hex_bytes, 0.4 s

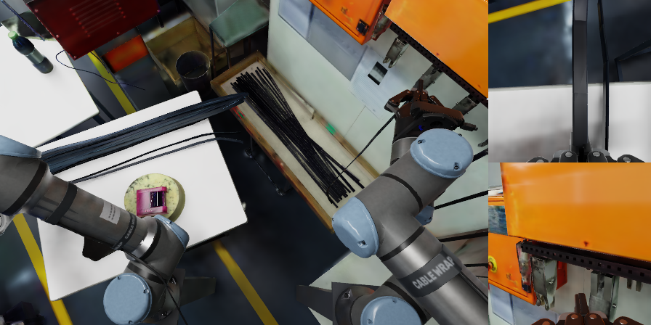R 371 558 398, 32 11 94, 95 0 -32, 0. L -803 1045 288, -13 99 -5, -36 0 93, 6. Camera 1071, -3 93 36, 100 4 0

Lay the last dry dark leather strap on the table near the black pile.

800800800800800800FFE8278026DD7FC7FA7FB7D1
